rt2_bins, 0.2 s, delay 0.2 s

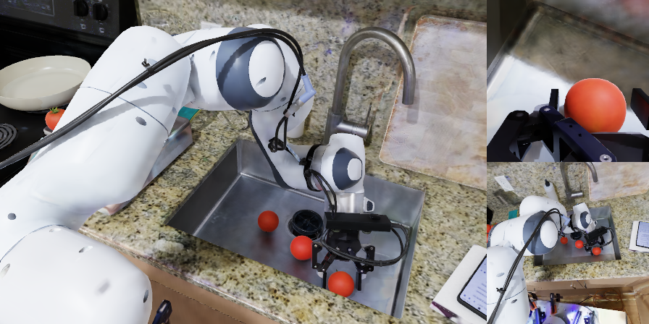R 466 -223 33, -56 -31 -77, -50 87 1, 73. Camera -92 -307 825, 66 41 -63, 53 -85 0

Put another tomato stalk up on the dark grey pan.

0 128 128 128 128 128 128 45
